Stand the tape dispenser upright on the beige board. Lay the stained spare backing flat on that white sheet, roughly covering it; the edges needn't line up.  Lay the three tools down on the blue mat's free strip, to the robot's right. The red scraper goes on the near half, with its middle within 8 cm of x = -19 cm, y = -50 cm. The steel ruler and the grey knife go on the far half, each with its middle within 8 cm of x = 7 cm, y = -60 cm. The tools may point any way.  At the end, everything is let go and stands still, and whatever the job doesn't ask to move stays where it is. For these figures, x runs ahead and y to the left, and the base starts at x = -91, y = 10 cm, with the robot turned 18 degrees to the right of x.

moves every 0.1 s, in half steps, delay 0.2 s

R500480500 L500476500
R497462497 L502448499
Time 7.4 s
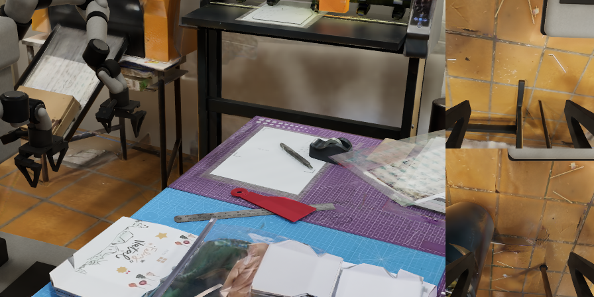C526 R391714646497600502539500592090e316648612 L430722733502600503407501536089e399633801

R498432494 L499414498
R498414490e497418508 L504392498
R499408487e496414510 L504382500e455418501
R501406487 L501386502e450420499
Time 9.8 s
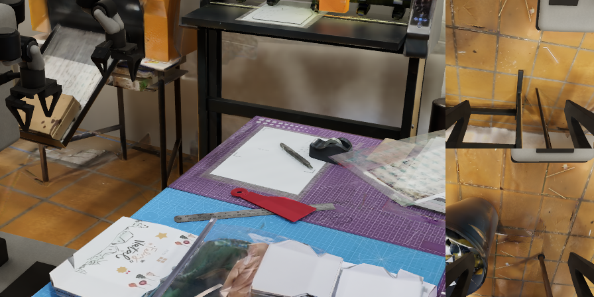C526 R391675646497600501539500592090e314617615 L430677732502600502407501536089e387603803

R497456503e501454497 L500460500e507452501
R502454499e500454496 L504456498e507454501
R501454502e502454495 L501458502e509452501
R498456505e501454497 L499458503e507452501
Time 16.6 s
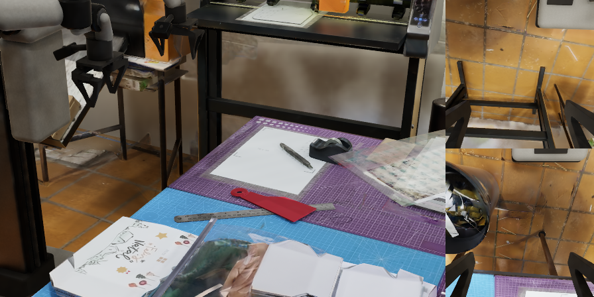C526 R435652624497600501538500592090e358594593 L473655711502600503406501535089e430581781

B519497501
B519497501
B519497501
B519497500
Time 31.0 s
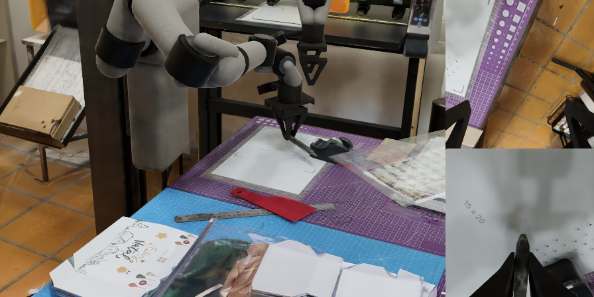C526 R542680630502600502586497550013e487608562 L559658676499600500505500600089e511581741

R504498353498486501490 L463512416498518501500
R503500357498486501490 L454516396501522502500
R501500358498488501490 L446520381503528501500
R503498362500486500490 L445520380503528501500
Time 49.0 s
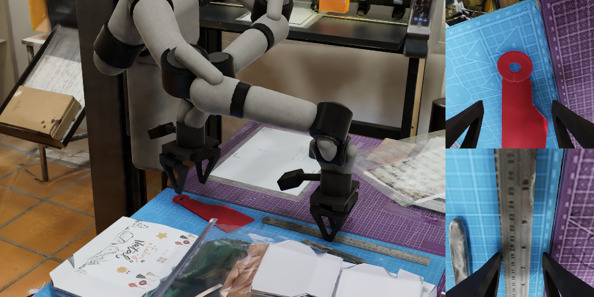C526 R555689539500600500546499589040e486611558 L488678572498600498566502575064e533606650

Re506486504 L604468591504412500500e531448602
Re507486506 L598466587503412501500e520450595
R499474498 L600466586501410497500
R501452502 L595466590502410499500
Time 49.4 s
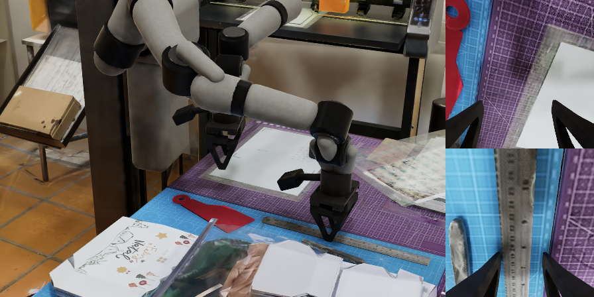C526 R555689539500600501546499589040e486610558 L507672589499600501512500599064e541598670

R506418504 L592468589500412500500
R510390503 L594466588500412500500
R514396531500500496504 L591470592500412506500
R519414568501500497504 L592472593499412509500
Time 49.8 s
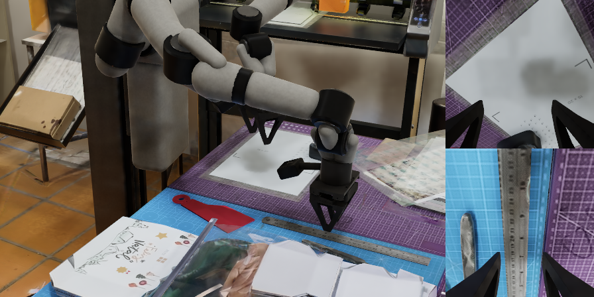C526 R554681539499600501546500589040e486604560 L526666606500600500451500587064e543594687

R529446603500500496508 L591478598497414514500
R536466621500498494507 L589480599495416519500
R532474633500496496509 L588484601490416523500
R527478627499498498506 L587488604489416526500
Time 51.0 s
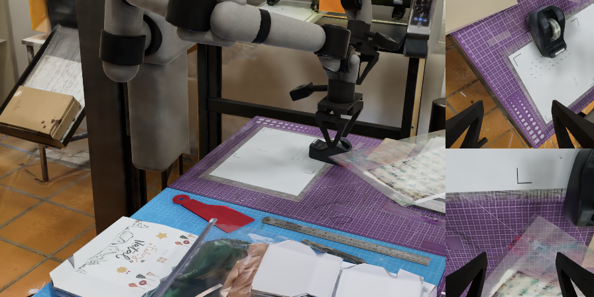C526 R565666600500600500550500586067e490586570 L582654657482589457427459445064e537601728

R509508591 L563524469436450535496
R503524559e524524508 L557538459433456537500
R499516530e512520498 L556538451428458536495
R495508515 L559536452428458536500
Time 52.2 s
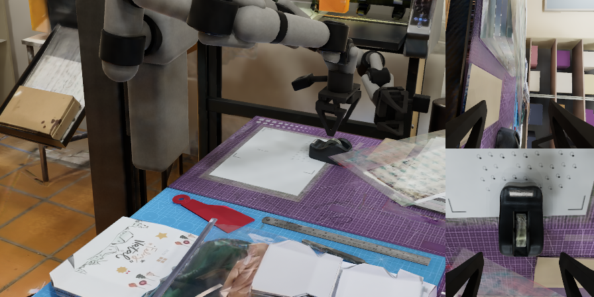C526 R568670622500600500549500587073e498590576 L612675644513509401502400491058e540631720

L501490502
L501490502
L500492500
L501494502
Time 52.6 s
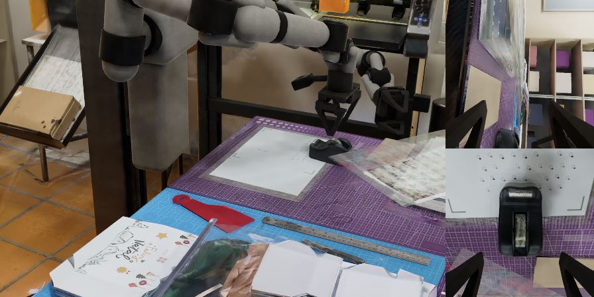C526 R568670622500600500549500587073e498590576 L613675644513508401501400492058e540631720

hold
hold
hold
hold
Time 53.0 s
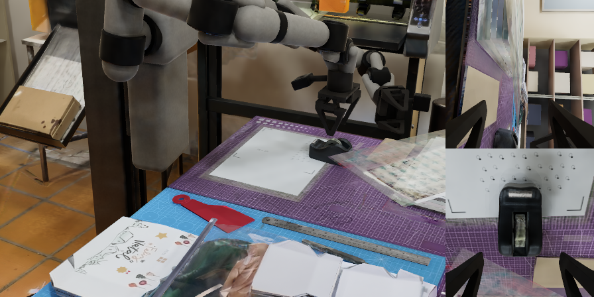C526 R568670622500600500549500587073e498590576 L613675645513508401502400492058e540631720

R500520500
R499544498501500497500
R499562498
R494570502
R498556507
R501544502
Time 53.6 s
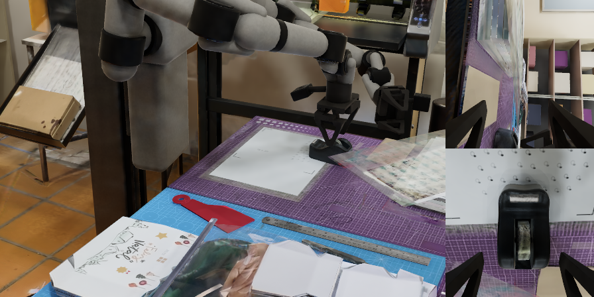C526 R568677622501600501549499587073e499593575 L613675645513508401502400492058e540631720

R502524499
R501510502
R503502501500500500460
R502502499500500500460
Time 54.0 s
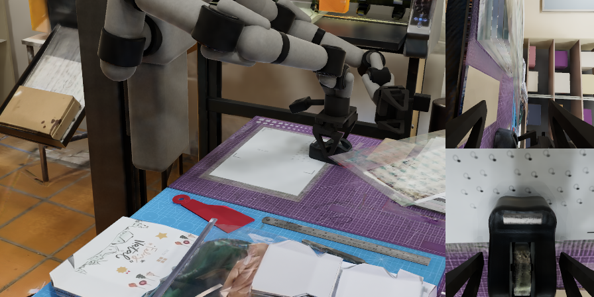C526 R567684622500600501549499587073e501597576 L613675645513508401502400492058e540631720

R502502499500500500460
R502500499500500500460
R500500500500500500460
R500500500500498500460
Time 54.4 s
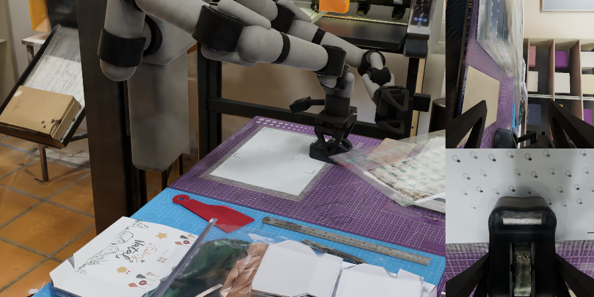C526 R568684622500600501549499587056e501597576 L613675645513508401502400492058e540631719

hold
hold
hold
hold
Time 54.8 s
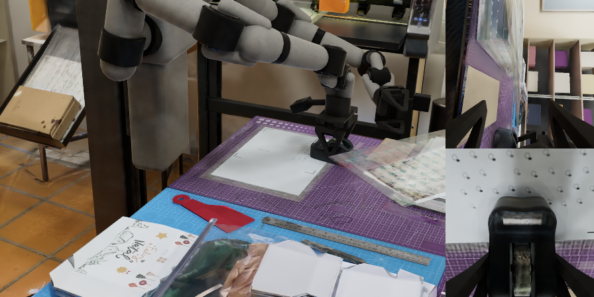C526 R568684622501600501549499587056e501597576 L613675645513508401502400492058e540631719

R497476499 L507498478500500500495
R497454499 L513498456500500500495
R498418494500502500490 L516496436500500500495
R501390487499506498490 L516496430
R492400445499520496490 L515500439
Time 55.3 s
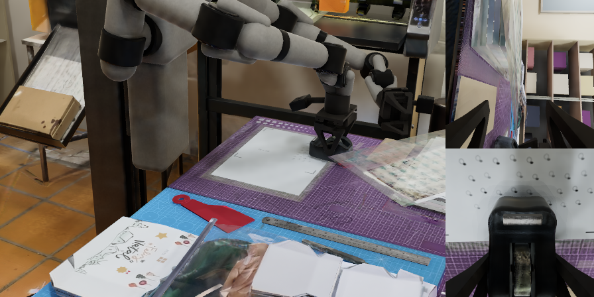C526 R567681622499600501549499587056e500595576 L615674640514506401502400494053e542632715

R478424410499534498490 L512502446
R471446378498544501490e419466450 L508504454
R468452373496548500490e418474452 L507504457
R468452377499548498490 L508502476504500499476
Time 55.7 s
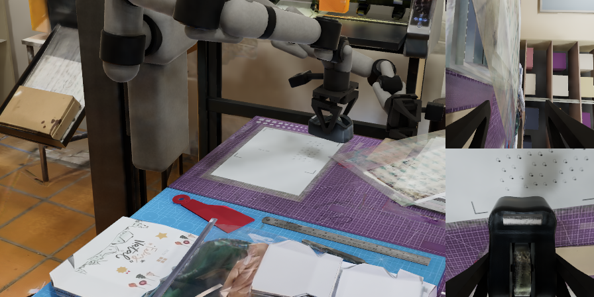C526 R564666612500600502561499579056e490585571 L617674628513506401503400494051e545633706

R466452384500544500490 L505502492504498499476
R467452380498546501490 L503500503502498499461
R465452381498546501490 L503500503502498499475
R467454386499544498490 L503502503502500499488
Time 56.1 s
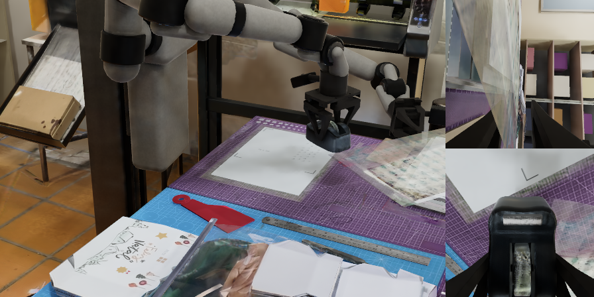C526 R558659588500600501583500556056e476581564 L617674623513506401502400494018e546633702

R470454389499544498490 L503500503
R475462413500534500490 L501504504
R481468439500524500490e471498492
R492476473499512498490e483500494 L500484500
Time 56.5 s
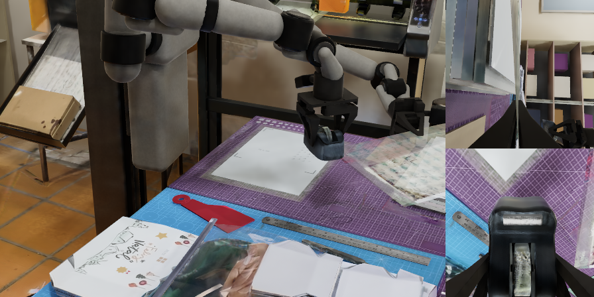C526 R552653566500600500595500530056e465579562 L618674623513507401502400493001e546633702

R496484491 L500468500
R497492503 L500454500
R499490503 L505450502
R499490503 L505468502
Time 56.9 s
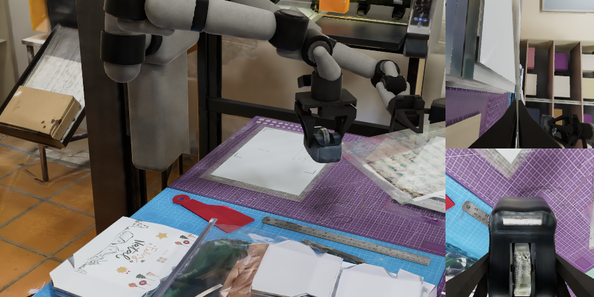C526 R551651560501600500598499522056e462579561 L617671623513507401503400493001e545632703

R498490501 L504484500e497502508
R500490500 L501494497e498506505
R502490499 L499494498
R502494499 L499496498
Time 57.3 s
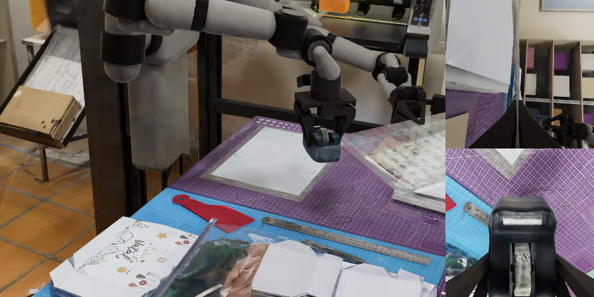C526 R551650560500600500598500522056e462579561 L618667623513508401502400492001e545631705

R500496500 L501494497
L502494499
L499496498
L500496500
L499496498
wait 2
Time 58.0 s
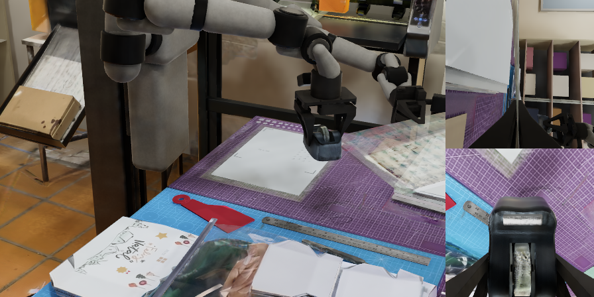C526 R551650560501600500598499522056e462578561 L617667623513508401502400493001e545631706

L479498508
L458498518
L429508538
L418516553
L408514557e438494612
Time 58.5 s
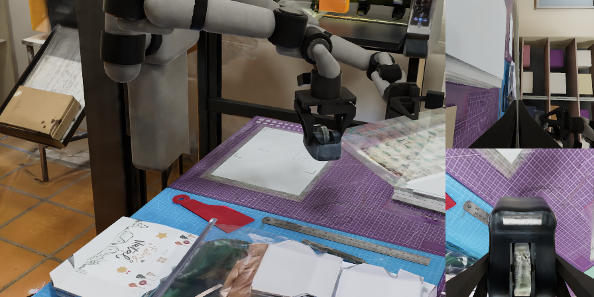C526 R551650560501600500598499522056e462578561 L613664623512505401501400495001e543631712

L408508555503496501499e438474595
L402516551503492503499
R503496501 L399510550503492503499
R505498502 L402500542503490501499
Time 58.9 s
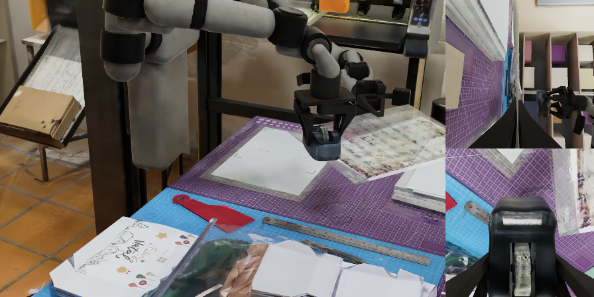C526 R550650560500600500598500522056e462578561 L593666632514506401500400494001e531627734

L406504540503486503499
L406502534501482502499
L407506531503480501499
L404506528503480501499
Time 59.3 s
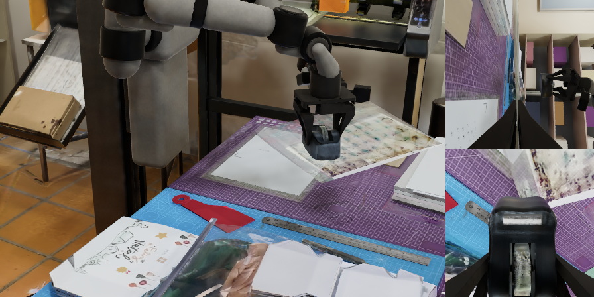C526 R550649560500600500598500521056e462577561 L572667639521507403501400493001e521612745

L405504526503478501499
L405504521503474501499
L407502519503472501499
L406502517503472501499
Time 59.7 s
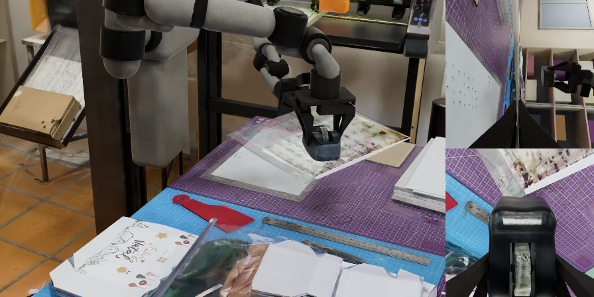C526 R550650560500600500598500521056e462577561 L552668644537508407503400492001e513602749

L407500514502474499499
L431498503500480496499
L442512501502484499499
L470524501504492500499
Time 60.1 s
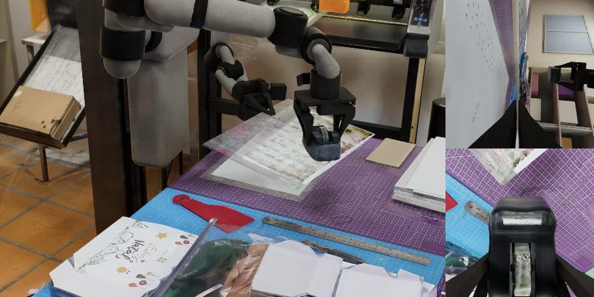C526 R550650560500600500598500521056e462577561 L532671648554513417508401490001e508601749

L479536502505500507499
L496522501503502503525
L498508501503500501525e508498493
L498506501503500501519e508494493
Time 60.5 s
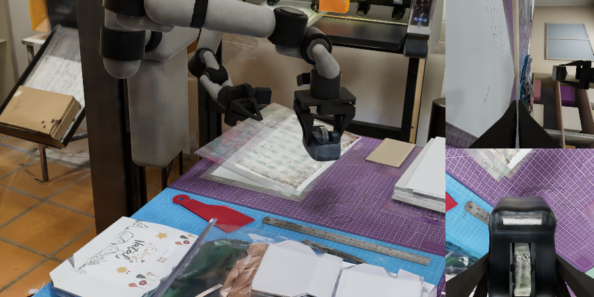C526 R550650560500600500598500521056e462577561 L527675648558514420508401489004e509609749

hold
L506494500
hold
hold
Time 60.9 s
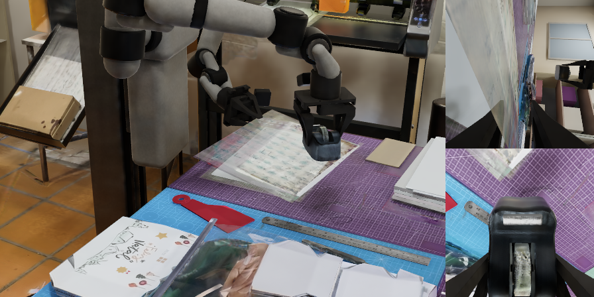C526 R550650560500600500598500521056e462577561 L526676648558515420510401488025e510609748

hold
hold
hold
hold
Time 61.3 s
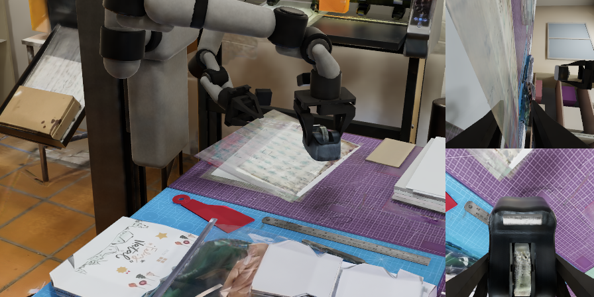C526 R550650560500600500598500521056e462577561 L527676648558515420509401488025e510609748

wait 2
R511502517500506500490 L497502503507500508500
R524508534500510500490 L496508506516500513500
R543518567501514502490 L495512510525500520505
R557522587503520501490 L495510508529500525505
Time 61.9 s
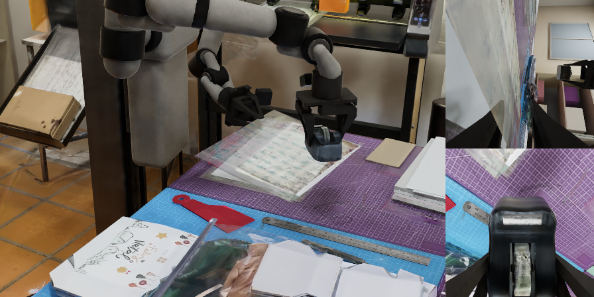C526 R552650560501600499599500517056e464577561 L527677649558519421511402484025e510607748

R565526601503522501490 L492508518528500522505
R566530603503522501490 L488504524522502517500
R567528603503524501490 L485502538515502511500
R569528600502526499490 L485494544508500505500
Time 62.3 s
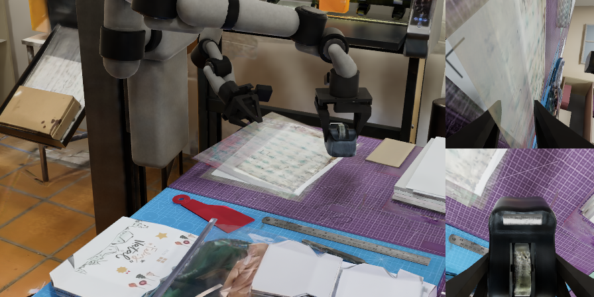C526 R563655576500600499600500501056e476579565 L525681652553542427525409466031e507600748

R569528600500524500490 L482484552506500504500
R567530603503524501490e594548554 L482472552
R569528606503524501490e589552564 L489446545
R565532601501526504490 L492426535
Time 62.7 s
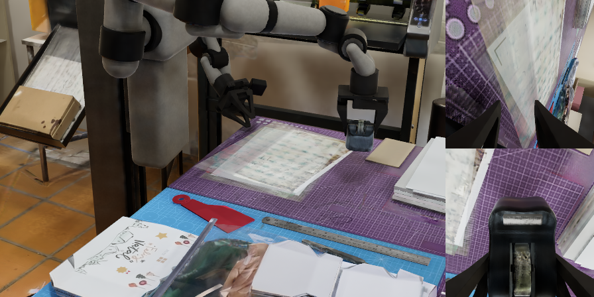C526 R577661595501600499598499481056e494585574 L521681662550550429531414460031e495586747

R561534603501526504490 L502428527
R563530608503524501490 L511440524504498494500
R560528605503522501490 L506464510
R553530599503520503490 L508482503
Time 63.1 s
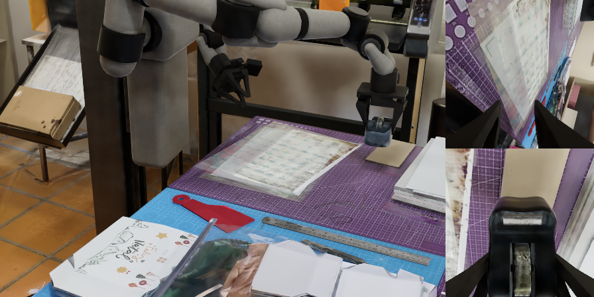C526 R592667613501600499592499461056e511595590 L518669669549551429531414460031e466571741

R531534576503512503490 L501496497
R514540553503504503490 L499498496
R504526526 L497498497
R499512503 L497498497
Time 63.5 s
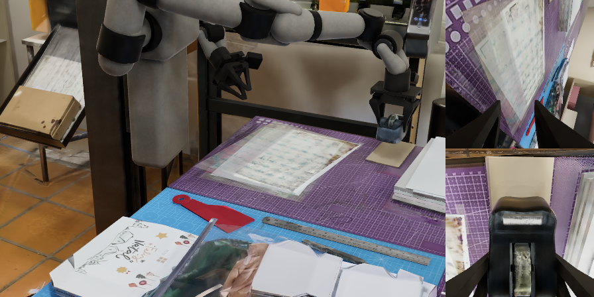C526 R602673629501600500586499449056e519601613 L519666670551550430530414460031e454571737

L499496496
R501496497 L499494496
R501496497 L499496498
R500496496
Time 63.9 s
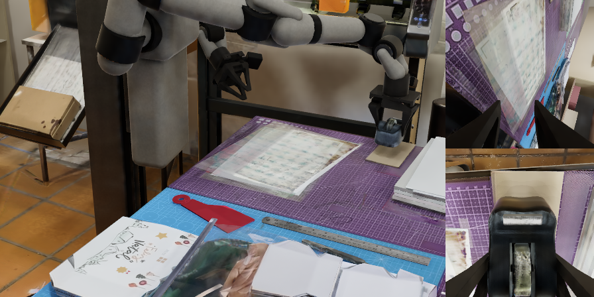C526 R602676631500600501586501448056e520603616 L519666670550551430531414460031e454571737

R501496497
R502496499
hold
hold
hold
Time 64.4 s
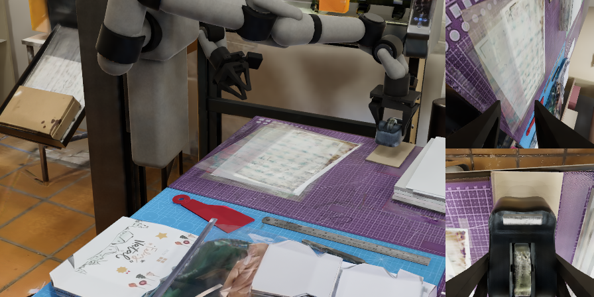C526 R602675631500600501586500449056e520603617 L519666670550551430531414460031e454571737

R502512499
R504528500498500501490
R503536503
R498536516
R498526516
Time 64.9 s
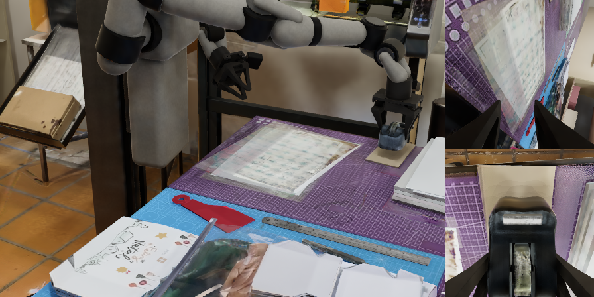C526 R603678628501600499585499448056e520604618 L519666670550551430531414460031e454571737

R498520511
R499512509503500501522
R500506504501500502522e502510495
R498502505501500502520e502506493
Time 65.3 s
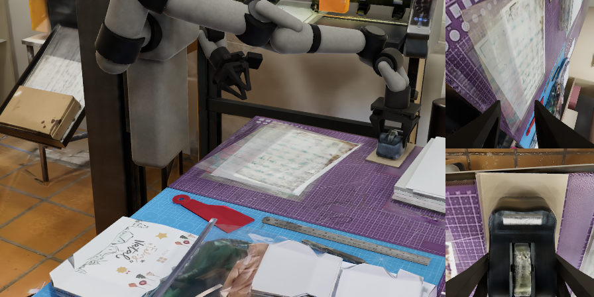C526 R603683630500600500586500449056e521606620 L519666670550551430531414460031e454571737

R493506509
R493504503
R493504503
R496502501
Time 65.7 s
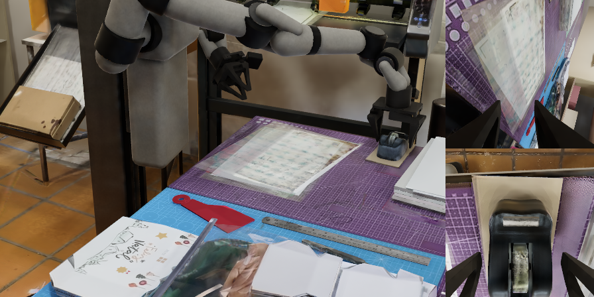C526 R604683630502600499587498450076e521607620 L519666670550551430531414460031e454571737

hold
hold
hold
hold
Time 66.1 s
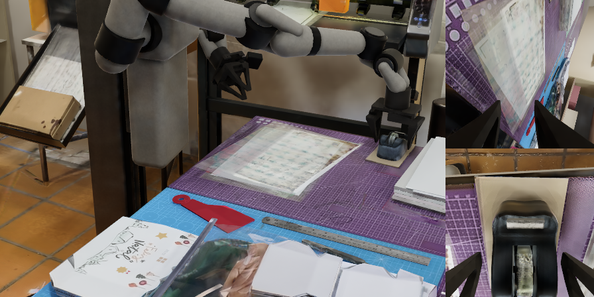C526 R604684631500600500586500449076e521607620 L519666670550551430531414460031e454571737

R500476500
R500454500
R500424496
R499408492
R474418471
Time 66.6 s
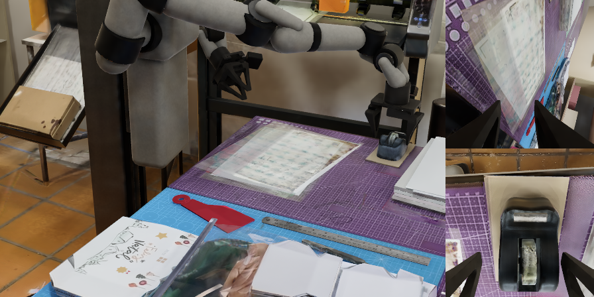C526 R603681631499600501586501449076e521606620 L519666670550551430531414460031e454571737

R449436455
R432460434
R429472420497504497500
R425478426
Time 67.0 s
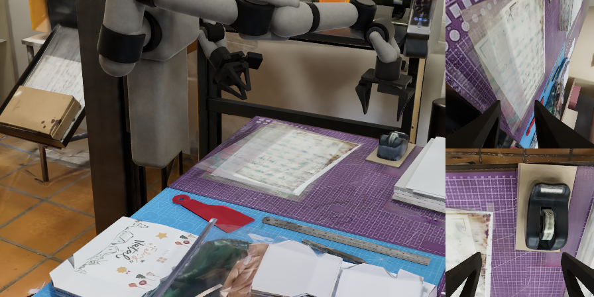C526 R594665630499600502587502451076e517597605 L519666670550551430531414460031e454571737

R424478437
R439480448
R455484455
R477492474
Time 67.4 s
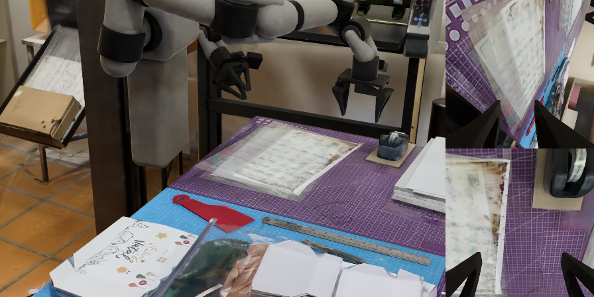C526 R579661619499600502587501450076e508593585 L519666670550551430531414460031e454571737

R493496488
R500496496
hold
hold
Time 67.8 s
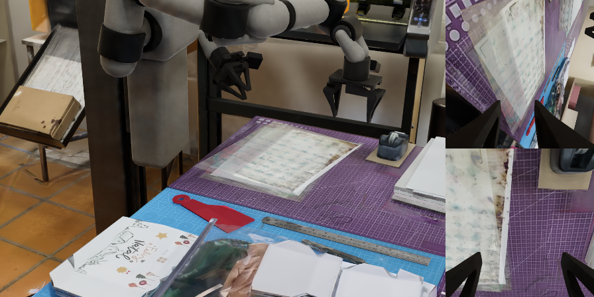C526 R575660615500600501586501449076e504592580 L519666670550551430531414460031e454571737

hold
hold
hold
hold
hold
